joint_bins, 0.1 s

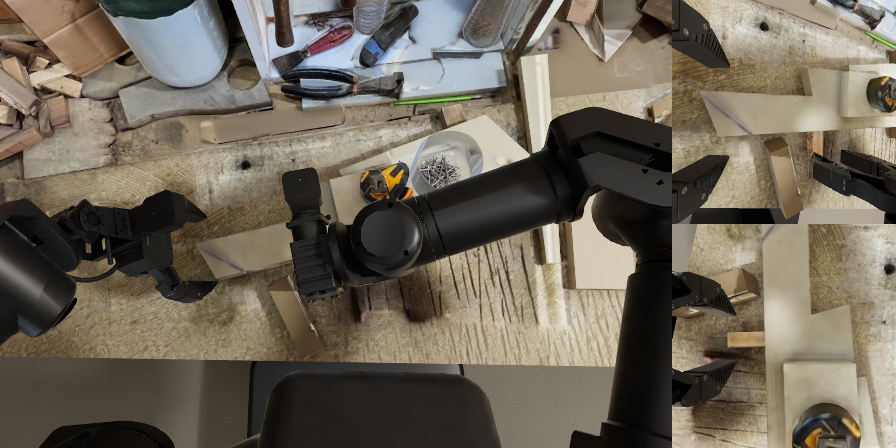R joints 89 -161 -75 -122 -168 -5 -76, 256 45 70, 0 0 -100, 22 -97 0, 62. L joints 52 81 46 -142 34 50 -51, 298 247 81, 10 -41 -91, -97 -24 0, 108. Camera 152 7 854, 25 4 -97, 2 -100 -4

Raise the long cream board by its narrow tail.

129 128 129 128 130 128 129 131 129 130 126 129 129 127 132 255
